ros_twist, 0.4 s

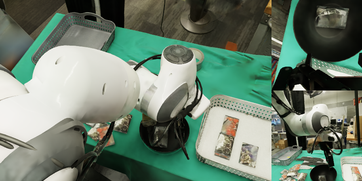R 438 -92 126, 5 -10 -99, 83 55 -2, 80. Camera 10 -227 961, 45 32 -83, 58 -82 0

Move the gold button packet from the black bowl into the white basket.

twist: {linear: {x: -0.018, y: 0.037, z: -0.055}, angular: {x: 0.00, y: 0.00, z: -0.02}}
gripper: {position: 0.080}
